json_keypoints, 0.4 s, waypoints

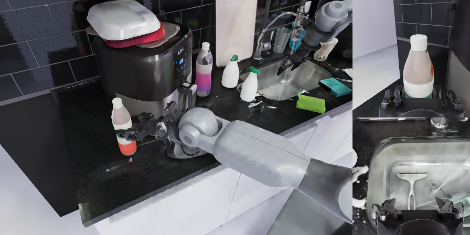R 567 -205 249, 32 -11 -94, -34 -94 0, 88. L 787 558 317, 89 27 -36, 29 -96 0, 57. Camera 293 816 842, 51 -53 -68, -73 -68 -2
{"right": {"points": [528.4, -191.5, 362.1, 585.1, -154.1, 249.4, 548.9, -255.9, 249.2]}, "left": {"points": [679.4, 525.7, 359.9, 797.7, 520.9, 316.6, 775.6, 594.8, 316.7]}}

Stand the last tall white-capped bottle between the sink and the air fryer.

{"right": {"points": [530.6, -192.6, 364.5, 586.6, -154.3, 251.4, 549.4, -257.1, 251.0]}, "left": {"points": [680.0, 526.6, 365.4, 796.6, 529.9, 323.7, 779.1, 588.4, 323.9]}}
